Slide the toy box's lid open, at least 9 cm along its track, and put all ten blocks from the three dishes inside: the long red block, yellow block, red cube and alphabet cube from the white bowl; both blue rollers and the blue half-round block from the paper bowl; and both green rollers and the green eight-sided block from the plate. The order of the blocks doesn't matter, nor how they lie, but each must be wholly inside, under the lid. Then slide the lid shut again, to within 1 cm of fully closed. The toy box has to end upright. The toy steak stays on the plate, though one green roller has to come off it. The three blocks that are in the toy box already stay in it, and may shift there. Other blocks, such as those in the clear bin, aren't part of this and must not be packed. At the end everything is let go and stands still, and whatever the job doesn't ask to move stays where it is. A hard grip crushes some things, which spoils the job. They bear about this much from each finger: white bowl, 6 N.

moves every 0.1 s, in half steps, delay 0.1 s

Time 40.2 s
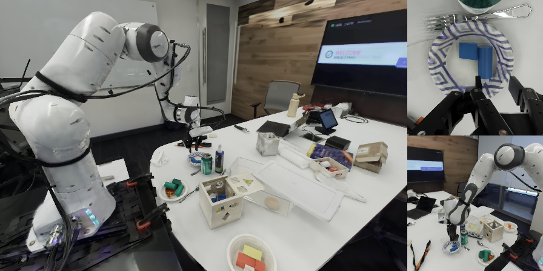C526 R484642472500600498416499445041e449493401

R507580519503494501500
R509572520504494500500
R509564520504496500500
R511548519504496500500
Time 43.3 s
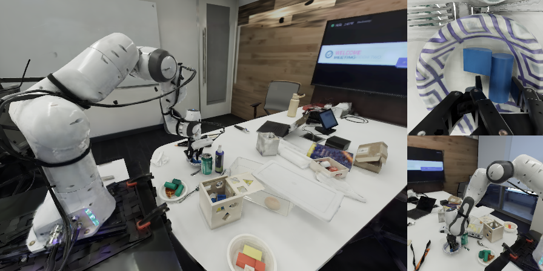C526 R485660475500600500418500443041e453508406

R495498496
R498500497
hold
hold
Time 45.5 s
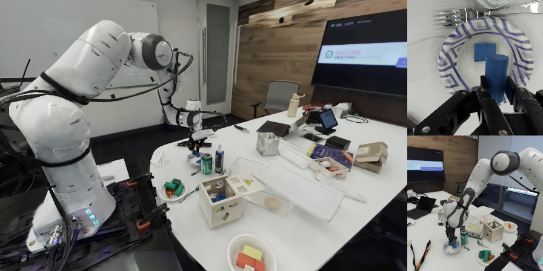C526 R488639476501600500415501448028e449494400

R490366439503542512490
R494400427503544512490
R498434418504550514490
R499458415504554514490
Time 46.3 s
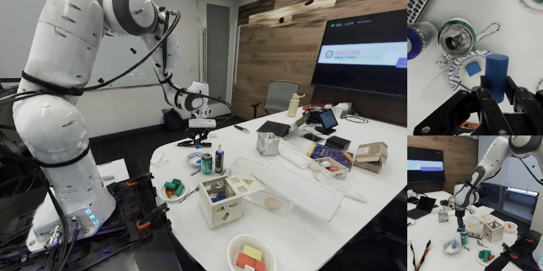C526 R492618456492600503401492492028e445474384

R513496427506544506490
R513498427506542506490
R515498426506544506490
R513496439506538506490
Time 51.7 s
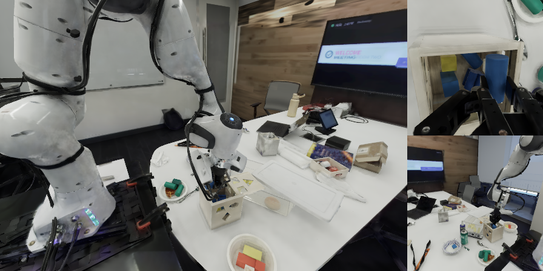C526 R512629385488596527466471589028e457470357

R513562499
R515546498
R515540498
R515536498
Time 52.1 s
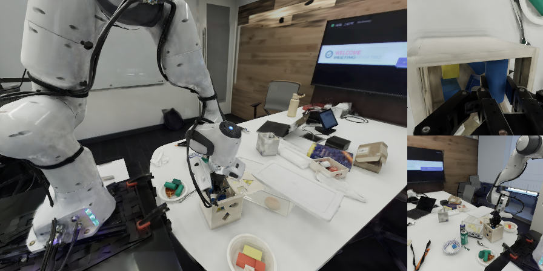C526 R511635385488596527466471589028e461474358

R515536498
R512538497
R512540497
R510542497
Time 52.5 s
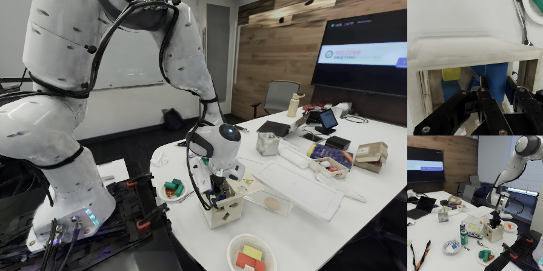C526 R511637385488596527466471589028e463475358

R512538497
R512532497
R515526498
R515522498
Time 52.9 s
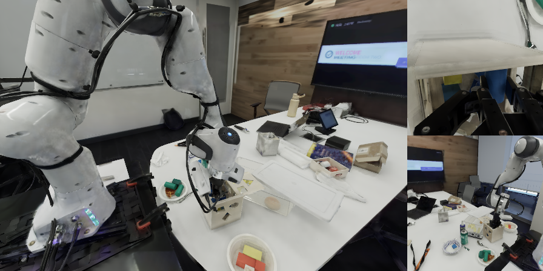C526 R510639384488596527466471589028e465477358

R515520498
R513520499
R512518500
R507514500
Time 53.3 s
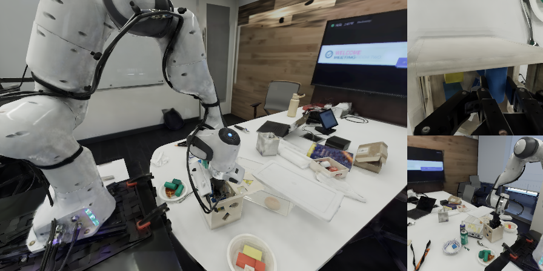C526 R512640384489596526465472589028e466478358

R504508500
hold
hold
R500496500
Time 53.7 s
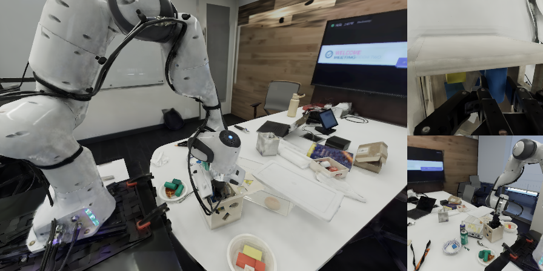C526 R512642384489596526465472589028e467479358

R498496501
R497496499
R497496499
R497496499
R497496499
R497496499
R497496499
R497496499
R497496499
R497496499
R497496499
R497496499
R497496499
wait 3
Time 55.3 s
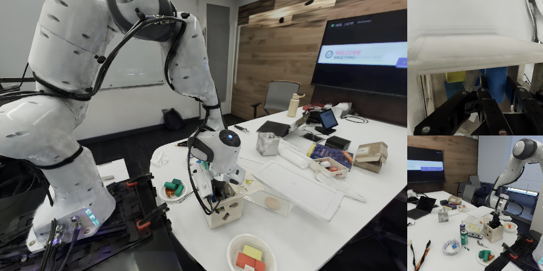C526 R512641384489596526465472589027e467479358

hold
hold
R500502500500500500514
R500502500500500500508
R501502502500500500508
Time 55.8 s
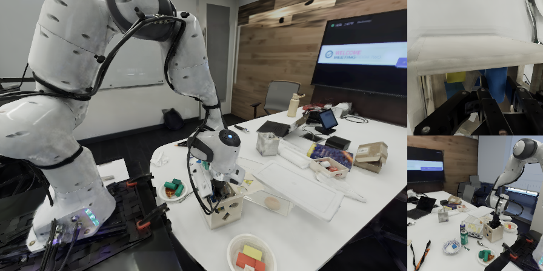C526 R512641384489596526465472589035e467479358

hold
hold
hold
hold
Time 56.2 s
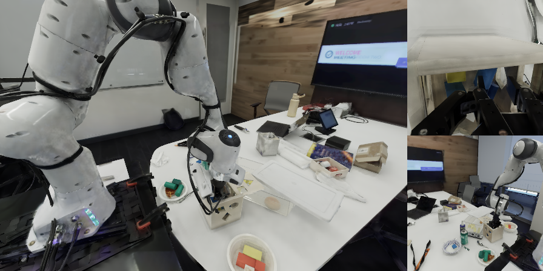C526 R512641384489596526465472589035e467479358

hold
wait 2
R500456500
R497410499
R493366500
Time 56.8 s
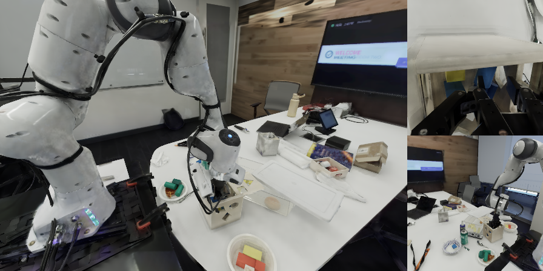C526 R513639385490596526464472589035e463476358

R487336498
R475354521496502500500
R465386543491500501500
R459422556488500500500
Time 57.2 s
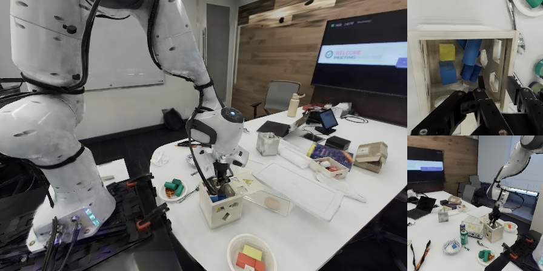C526 R514619389492596526463473589035e451466358

R459460568487500501500
R466482573486500499500
R473496573483500498500
R486502547486500496500
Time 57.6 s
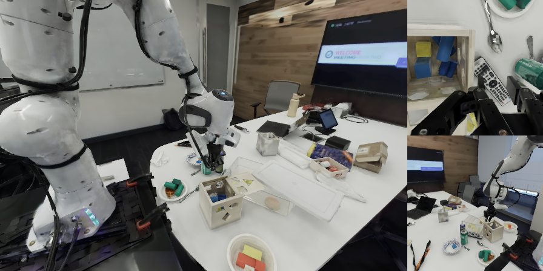C526 R508613402492597522461477589035e443462360

R492504551486502496500
R497504555485502495500
R498506568485502495500
R502508555488502495500
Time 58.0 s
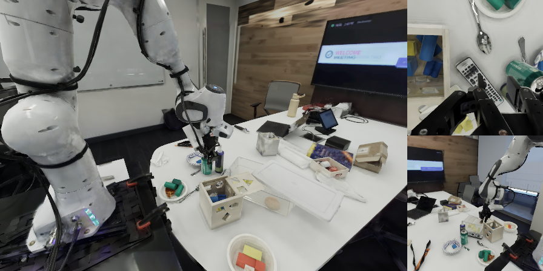C526 R505612412494598517460482590035e441462364

R503512561488502495500
R507514563485500495500
R507514575484500493500
R509514559485502495500
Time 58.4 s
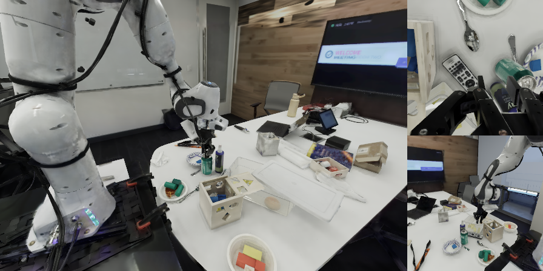C526 R502612423496599513458486590035e440463369

R505516564486502496500
R506516566485502495500
R504516574484500496500
R505514557485500497500
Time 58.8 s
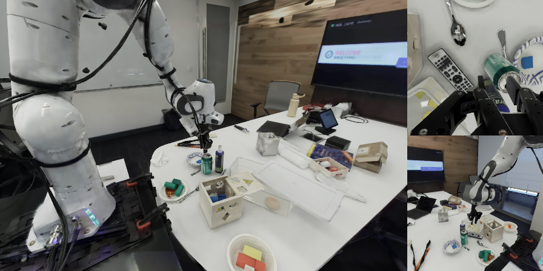C526 R500612434499600509457491590035e439465375

R505516560485500497500
R507516563484502496500
R506518573481502495500
R508518558484502496500
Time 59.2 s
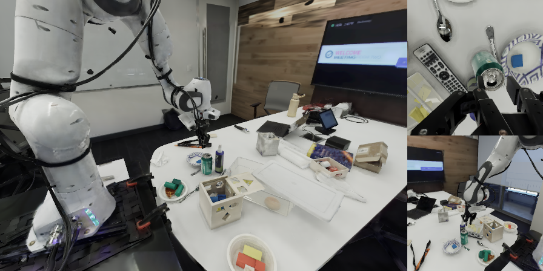C526 R498612445500600505456495590035e438468381

R509528559483500494500
R512538560480500493500
R511546567479500491500
R514542552483502494500
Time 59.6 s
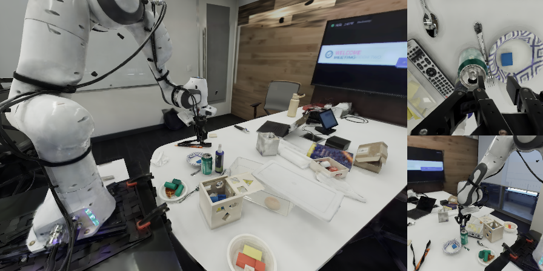C526 R495614456502600501454500589035e437472388

R515556549482502492500
R517568546478500490500
R519574545475500489500
R519566537478500490500
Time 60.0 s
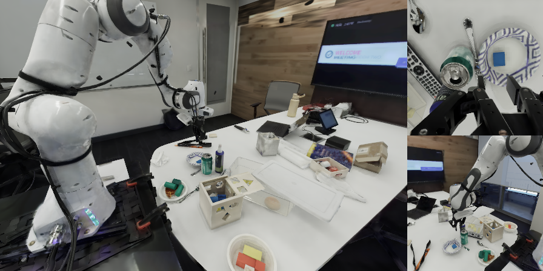C526 R493621464504600495453506588035e436479396

R520564530481500490500
R525560520482500489500
R526554513485502490500
R527548510485502490500
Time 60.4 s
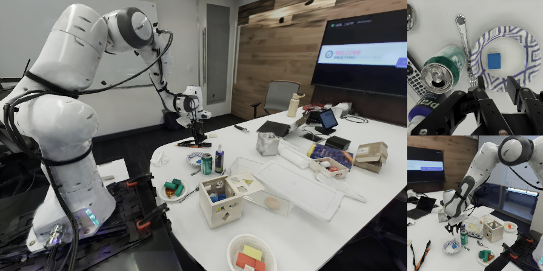C526 R493629469506599490452511587035e436486403

R525540507486502492500
R524534502486502492500
R523530500486502492500
R523528500488502491500
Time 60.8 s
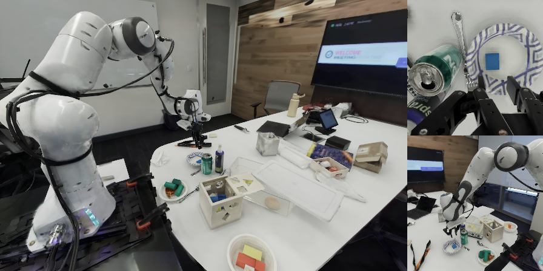C526 R493633471507599488452514587035e436491406

R522528499488502491500
R522528499488502491500
R522524494489502493500
R522518494489502493500
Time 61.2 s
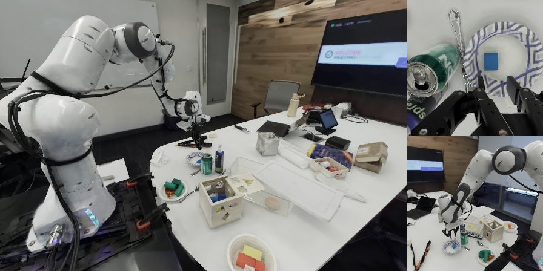C526 R492635473508599486452516586035e436493408

R523512491492502493500
R523510489492502493500
R522508487492502493500
R522508487492502493500
